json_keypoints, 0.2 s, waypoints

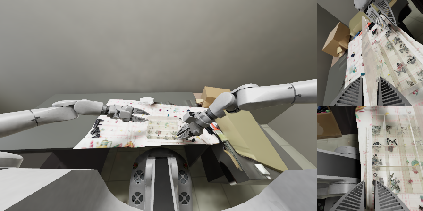R 189 -108 64, 2 49 -87, 100 -3 0, 17. L 292 101 137, 27 -81 -52, -70 20 -68, 29. Base. Camera -108 26 596, 75 0 -67, 0 -100 1
{"right": {"points": [187.6, -167.8, 168.5, 170.9, -107.7, 64.3, 208.0, -109.0, 64.2]}, "left": {"points": [259.7, 198.4, 198.6, 274.6, 105.7, 119.9, 309.0, 95.9, 153.2]}, "base": [0.0, 0.0, 0.000]}

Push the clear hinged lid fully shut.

{"right": {"points": [200.6, -177.1, 182.1, 180.5, -119.5, 77.1, 218.4, -117.2, 78.0]}, "left": {"points": [250.8, 197.9, 192.8, 267.1, 106.9, 112.5, 297.8, 94.1, 148.1]}, "base": [0.0, 0.0, -0.001]}
